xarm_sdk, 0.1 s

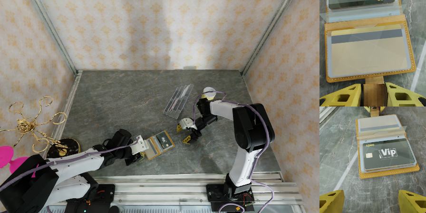R 251 -101 49, -31 76 -58, 93 37 -1, 54. L 177 96 13, 26 -58 -77, -92 -39 -2, 20. Camera -100 21 829, 56 -2 -83, 0 -100 2
right.set_servo_cartesian([250.7, -101.1, 49.0, -178.7, -54.8, 110.7])
right.set_gripper_position(496)
left.set_servo_cartesian([177.4, 95.6, 13.5, -178.7, -39.4, -67.9])
left.set_gripper_position(184)

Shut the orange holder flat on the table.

right.set_servo_cartesian([250.7, -100.9, 49.3, -178.7, -54.8, 110.7])
right.set_gripper_position(497)
left.set_servo_cartesian([174.5, 94.7, 13.8, -180.0, -38.9, -68.6])
left.set_gripper_position(65)
